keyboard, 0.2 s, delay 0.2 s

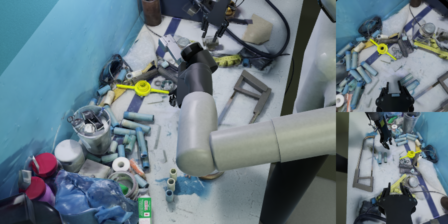R 140 938 1008, -33 79 -51, -84 0 55, 33. L 32 1008 784, -17 96 22, 85 4 52, 34. Camera 1090, 0 81 59, 100 0 0

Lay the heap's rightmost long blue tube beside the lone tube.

L> a16 s6 q9
